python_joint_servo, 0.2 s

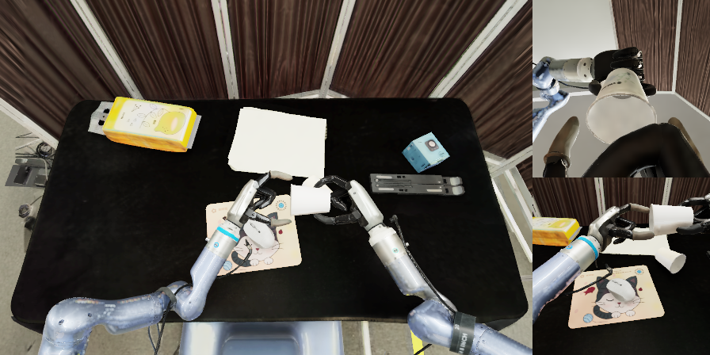R joints 22 -85 28 -89 -91 45 40, 423 -129 215, 3 100 -4, 98 -2 19, 57, tips -19 87 127, -34 132 142, -31 77 86, -48 80 77, -59 83 58. L joints -49 -116 -22 -68 75 62 -40, 425 -60 211, -6 -97 25, 99 -3 14, 89, tips 12 78 132, 25 157 140, 27 84 83, 38 88 64, 54 84 56. Camera 223 -20 854, 37 2 -93, 2 -100 -1
right.servo_j([0.378, -1.487, 0.485, -1.547, -1.584, 0.788, 0.691])
right.gripper.move(0.057)
right.move_thumb(-0.019, 0.087, 0.127)
right.move_index(-0.034, 0.132, 0.142)
right.move_middle(-0.031, 0.077, 0.086)
right.move_ring(-0.048, 0.080, 0.077)
right.move_little(-0.059, 0.083, 0.058)
left.servo_j([-0.860, -2.017, -0.381, -1.181, 1.316, 1.077, -0.698])
left.gripper.move(0.089)
left.move_thumb(0.012, 0.078, 0.132)
left.move_index(0.025, 0.157, 0.140)
left.move_middle(0.027, 0.084, 0.083)
left.move_ring(0.038, 0.088, 0.064)
left.move_little(0.054, 0.084, 0.056)

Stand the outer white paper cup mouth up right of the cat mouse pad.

right.gripper.move(0.053)
left.servo_j([-0.877, -2.039, -0.396, -1.172, 1.302, 1.073, -0.680])
left.gripper.move(0.086)
